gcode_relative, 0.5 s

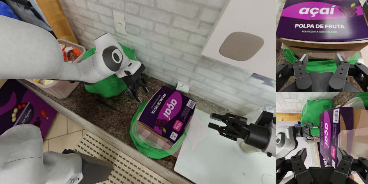R 453 -190 298, 6 93 -35, -3 -35 -94, 66. L 467 127 216, -4 -62 -78, -100 7 0, 59. Camera 158 -13 793, 46 25 -85, 49 -87 1

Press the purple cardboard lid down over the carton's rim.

T1 G91 G1 X0.0 Y0.0 Z0.0 A0.0 B0.0 C0.0 S66.0
T2 G91 G1 X3.1 Y43.9 Z43.3 A0.0 B0.0 C0.0 S59.7
